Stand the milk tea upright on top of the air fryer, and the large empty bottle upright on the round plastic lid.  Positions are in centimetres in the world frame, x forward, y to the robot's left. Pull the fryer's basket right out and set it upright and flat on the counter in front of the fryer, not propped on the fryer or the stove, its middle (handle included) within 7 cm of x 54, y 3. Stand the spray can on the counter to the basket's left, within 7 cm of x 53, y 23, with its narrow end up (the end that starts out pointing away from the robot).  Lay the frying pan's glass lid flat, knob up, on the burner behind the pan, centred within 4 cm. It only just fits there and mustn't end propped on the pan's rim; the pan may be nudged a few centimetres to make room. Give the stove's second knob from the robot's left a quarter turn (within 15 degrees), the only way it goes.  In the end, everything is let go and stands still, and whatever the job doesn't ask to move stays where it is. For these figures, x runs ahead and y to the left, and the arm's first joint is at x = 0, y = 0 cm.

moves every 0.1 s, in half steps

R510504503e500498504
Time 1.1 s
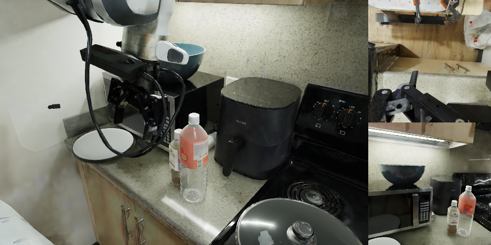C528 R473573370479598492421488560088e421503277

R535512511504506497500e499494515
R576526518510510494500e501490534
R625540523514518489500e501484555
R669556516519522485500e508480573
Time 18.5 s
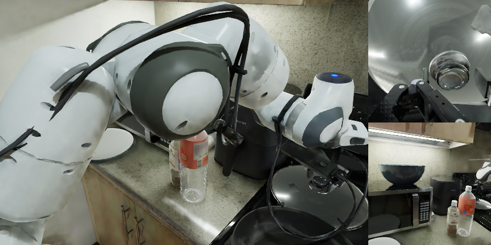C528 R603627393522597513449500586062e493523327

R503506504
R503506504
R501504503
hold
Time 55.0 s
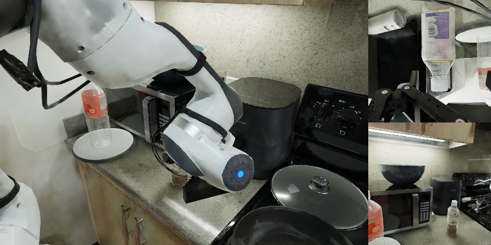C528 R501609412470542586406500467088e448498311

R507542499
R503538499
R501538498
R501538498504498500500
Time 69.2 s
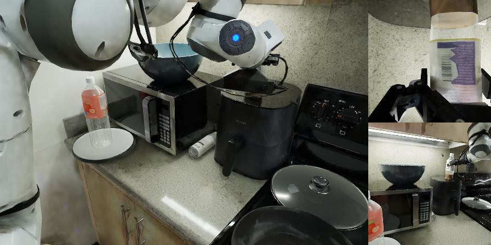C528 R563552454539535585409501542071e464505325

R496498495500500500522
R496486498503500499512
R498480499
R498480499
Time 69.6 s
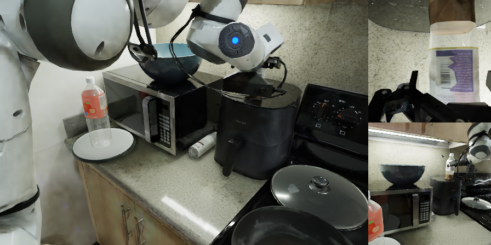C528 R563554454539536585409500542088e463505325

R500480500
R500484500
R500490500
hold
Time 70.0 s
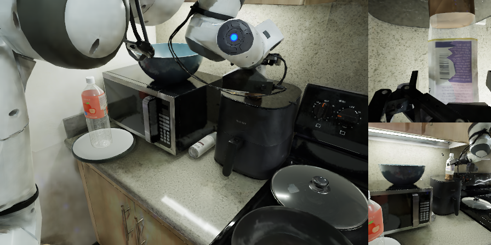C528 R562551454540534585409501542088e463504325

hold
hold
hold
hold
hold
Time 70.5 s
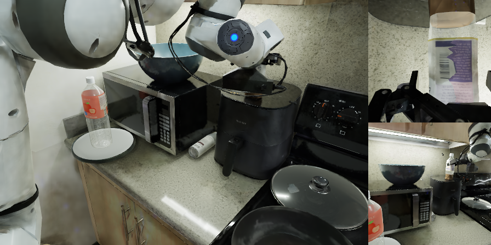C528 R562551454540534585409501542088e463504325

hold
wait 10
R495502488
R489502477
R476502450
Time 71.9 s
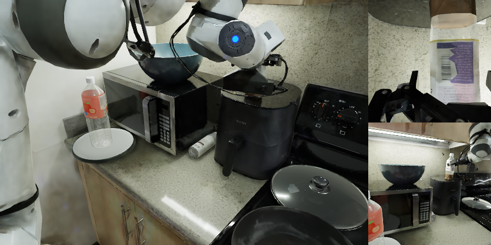C528 R563552453539534586409500542088e462504324

R460500424
R452498413
R436516418493500505500
R424538430490502511500
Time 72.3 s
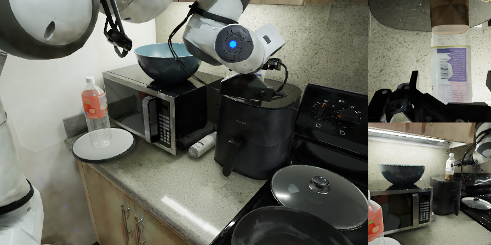C528 R559553445539534585409500541088e456501320

R418554440489502517500
R416568453489502521500
R419574465487504525500
R421578475486504527500
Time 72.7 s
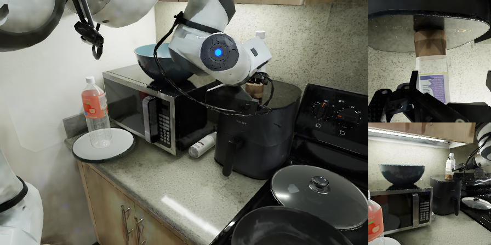C528 R549563440535542584409493542088e450500318

R438556480488504519500
R442554482488504519500
R443558480488506519500
R437568479485506521500
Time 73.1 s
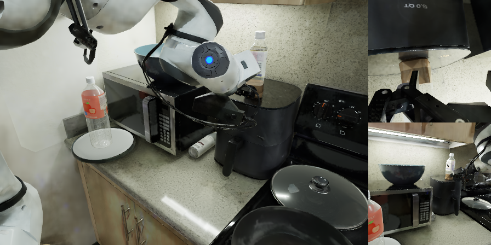C528 R541573440530549582410485542088e448499318

R450552479487506516500
R449552481486506518500
R449556481486506518500
R442566482485508521500
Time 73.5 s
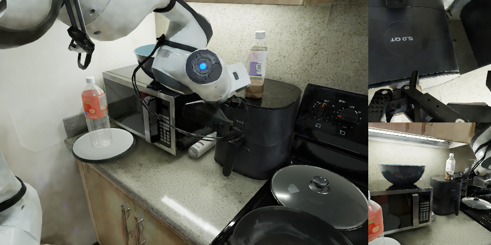C528 R533582440525555580412479543088e448499318

R454552484486506515500
R454558488486506515500
R456564493485508517500
R454578497485508521500
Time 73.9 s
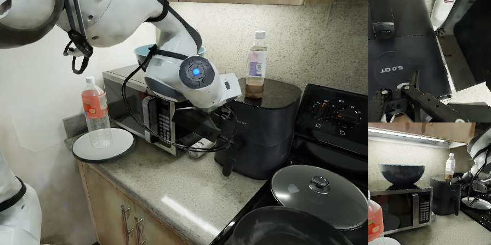C528 R526591440520561577415473544088e448500319

R465562498487508516500
R471566503487506516473
R473572509486508515473
R469582513484508519476
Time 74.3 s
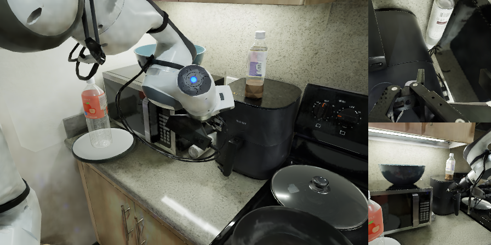C528 R520601441515566573418467546069e451501322

R477566511486506513487
R481568520488506514500
R486568527488508514500
R488576537489508517500
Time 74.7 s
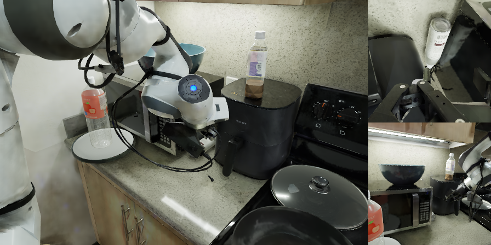C528 R516612443509572569421463549061e457503325

R494558535491508513500
R499562542491508513500
R506564550491508513500
R507572557491508513500
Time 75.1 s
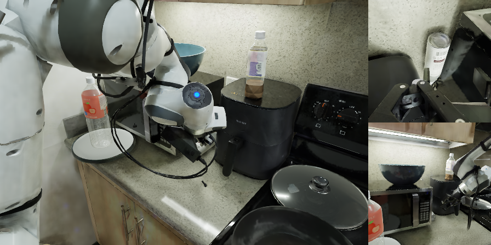C528 R513622447503575566425458551061e465507331

R510558547493508510500
R514556547494508508500
R517548547495506506500
R519542546495506506500
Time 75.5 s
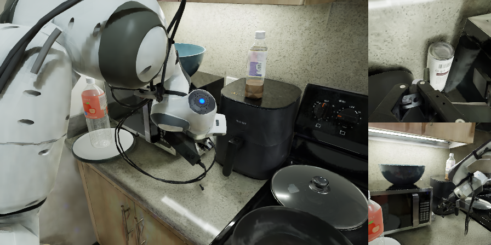C528 R513631453499577564427455553061e472513336

R517536542495506504500
R514530539495506504500
R511522532496506503500
R511518528496506503500
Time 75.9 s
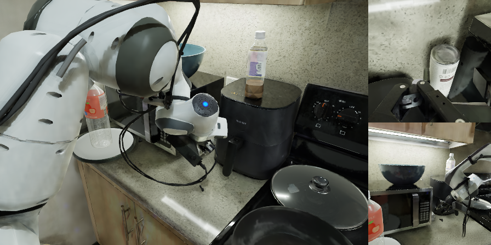C528 R514636456497578563429454554061e475517341

R510514525496504503500
R510512525
R508514524
R506514523496504503500
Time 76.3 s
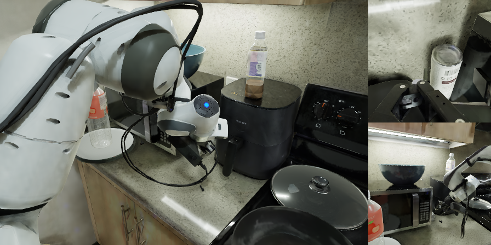C528 R515638459497578562430454555061e476519343

R505512521
R505506516
R504502513
R504498511
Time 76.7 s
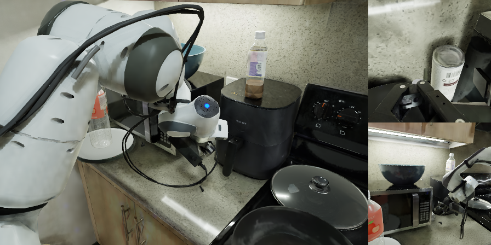C528 R515639460497579561431454556061e476520344

R504498511
R502498510
R500498509
R499500506
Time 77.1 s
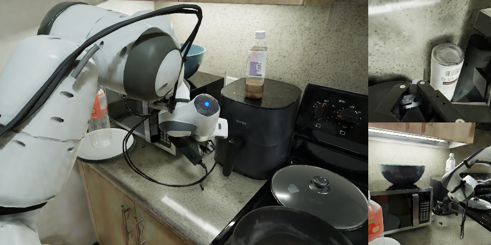C528 R515639461497579561431455556061e476520345

hold
hold
hold
hold
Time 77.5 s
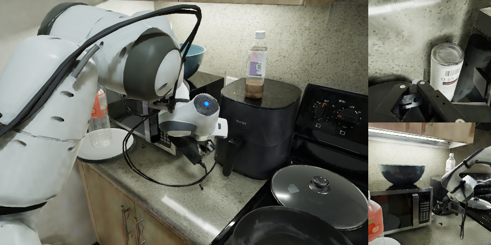C528 R515639461498579561431454557061e476520345

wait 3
R499510506
R499520515
R496534525502498501500
R497540532
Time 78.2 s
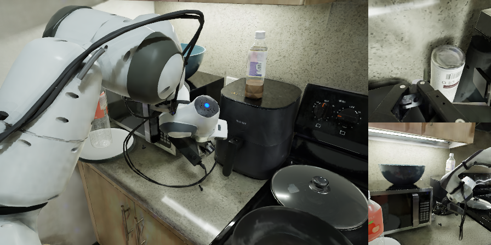C528 R515641462496579561432454557061e477522346

R499536529
R502530528
R503524524
R504520522
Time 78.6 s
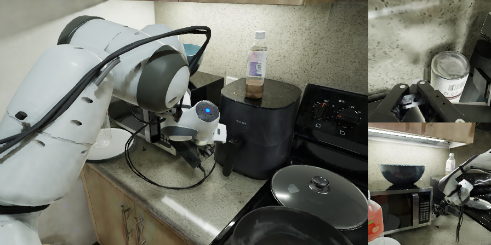C528 R514646466495579561432452556061e479526349

R505518521
R505512516
R506512514
R506512514
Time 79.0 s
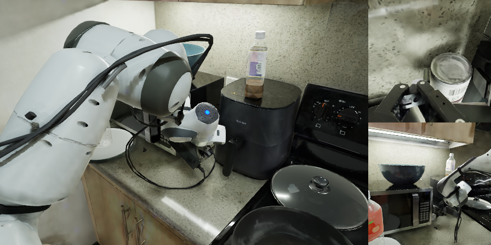C528 R514648468494579561432452556061e480528351

R505512512
R505512512
R506512510
R507510508
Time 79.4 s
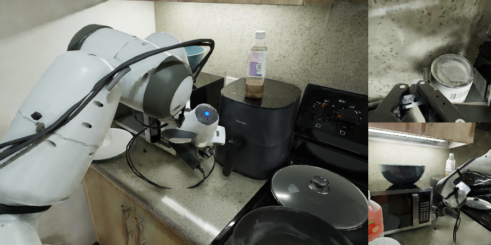C528 R514650469494579561432452556061e480530352

R506506505
R504504505
R504502505
R503500504
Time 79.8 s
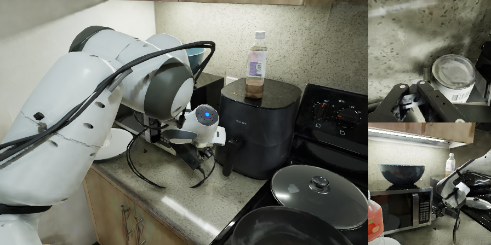C528 R514650469495579561432452556061e481531352

R503500504
hold
hold
hold
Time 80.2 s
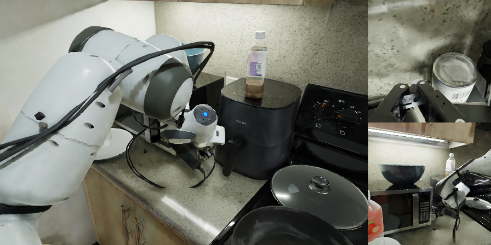C528 R515650469497579561431454556061e481531353

hold
hold
hold
R497500501499498502460
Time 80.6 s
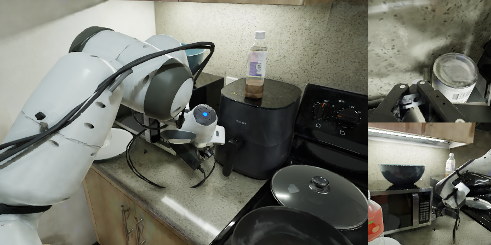C528 R515651469497579561431454556059e481531353

R498502504499500502460
R499502502499500502460
R502502501499500502460
R500502500499500502460
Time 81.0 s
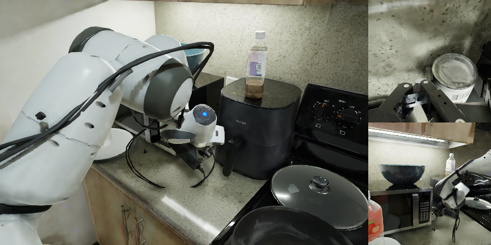C528 R515651470497579561431454556054e480531353

R500502500499500502460
R491494487498500499490
R481488470496500498490
R470482444494496495490
R459478417493490492490
R451472397491488491490
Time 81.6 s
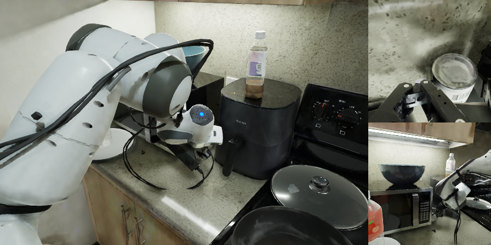C528 R512651467497580560428457555054e480529351

R456472379491482491490
R468472369492478489490
R479472364493474487490
R489474385494480490490
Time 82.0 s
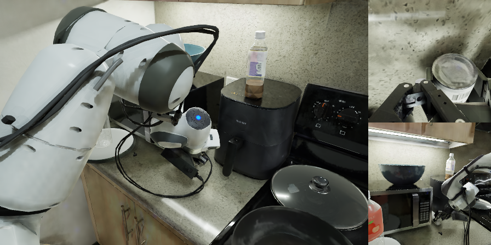C528 R508650453495582557421462548054e481523344

R487476384494478490490
R480476384494474490490
R475476377494470490490
R480476393495476493490
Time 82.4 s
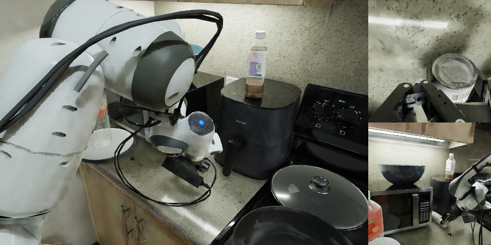C528 R507650441492583555414467538054e481518336

R482476390496476491490
R479476386494474490490
R478478376494470490490
R481478396493476492490
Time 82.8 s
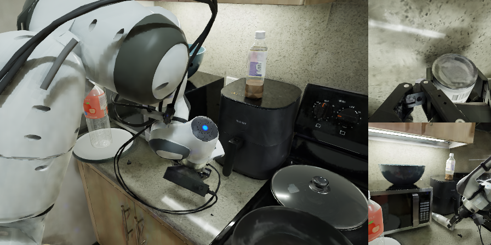C528 R505649429489584552408471527054e478513330

R483478393495470488490
R482478394496464487490
R484480409496468489490
R488482418497464487490
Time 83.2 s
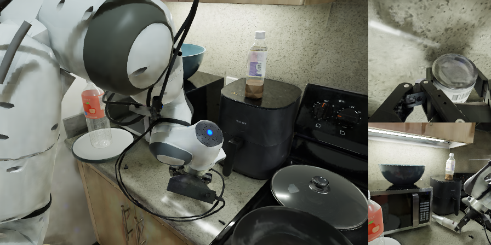C528 R504649419485585550404476512054e474509325

R491484430498458486490
R491486439499450484490
R492488444499448484490
R496488446499446484490
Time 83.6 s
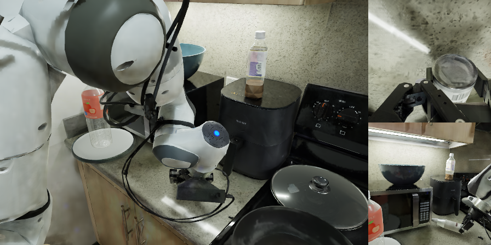C528 R504648414480586547402483489054e473508323

R498490447499446484490
R492490449501444485490
R488490453501442485490
R492490453501444485490
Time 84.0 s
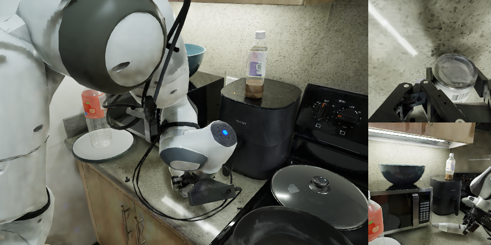C528 R503649410475587543408492462054e473507321

R498488452501444485490
R500490455500450487490
R504492457500456487490
R504498466500470491490
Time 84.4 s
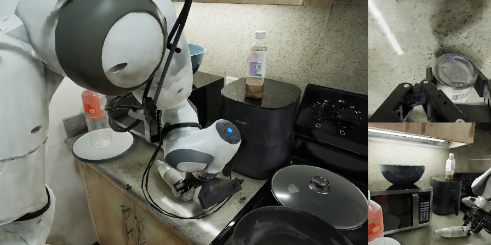C528 R503650407472588537419499441054e474507321

R503502472498482495490
R502506474496490498490
R499508475497494501490
R497508479
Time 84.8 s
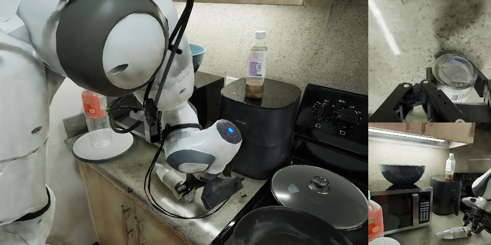C528 R503650406471589536423501437054e474508321

R499504479
R500502482
R503500481
R502498483
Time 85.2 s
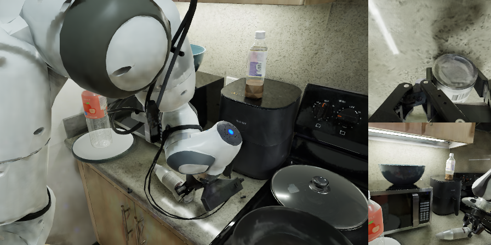C528 R503651406471589536423501436054e475508321

R502498483
R502498483
R499498484
R497498487
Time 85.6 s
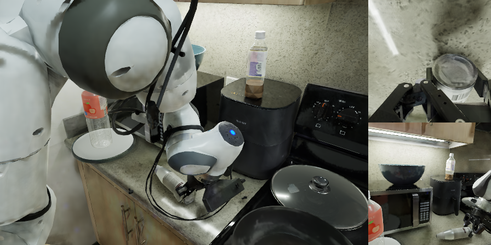C528 R504651405471589536423500436054e475508320

R496498489
R496498491
R495498493
R496498494
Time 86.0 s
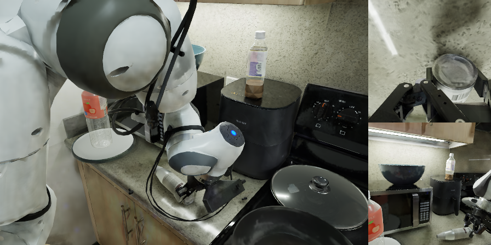C528 R504651404470589535423500436054e475508320

R497498496
hold
hold
hold
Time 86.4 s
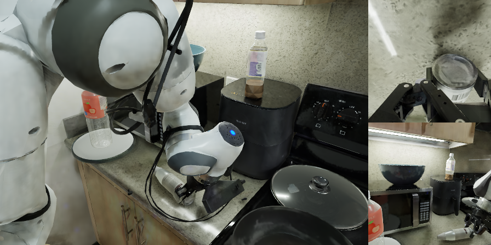C528 R503651403470589535423500436054e474507320

hold
hold
R498500504500500500526
R497500505500500500526
R497500505500500500526
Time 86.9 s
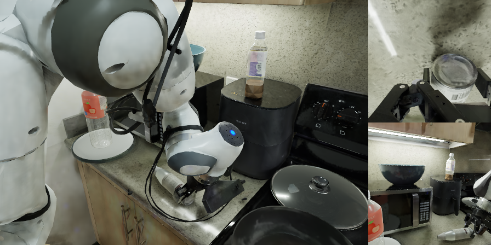C528 R503651403470589535423500436066e474507320

R497500505500500500519
R497500505500500500509
R497500505
R497500505
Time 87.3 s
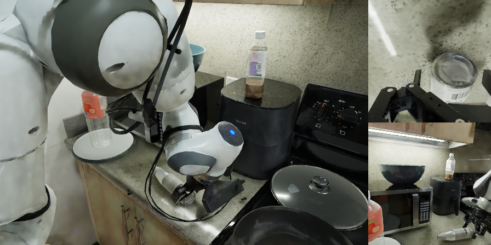C528 R503651404470589535424500435080e474507320

R500500504
hold
hold
hold
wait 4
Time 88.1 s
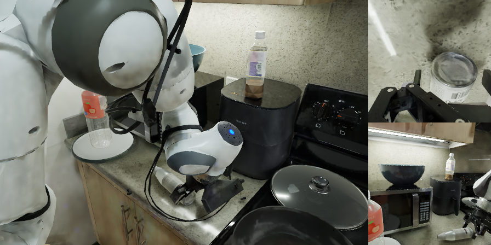C528 R503651404470589535424500435080e474507320

hold
R500500504496500495500
R497500505491500491500
R493502510481500484500
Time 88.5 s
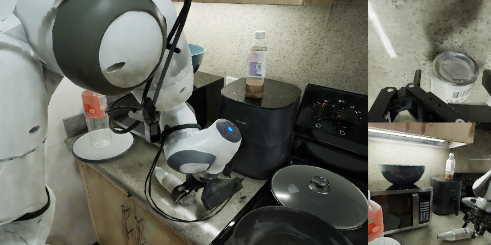C528 R503651404472590532424499435080e473507321

R491502513474500476500
R487500516466500469500
R486498518464500466500
R486496518463502463500
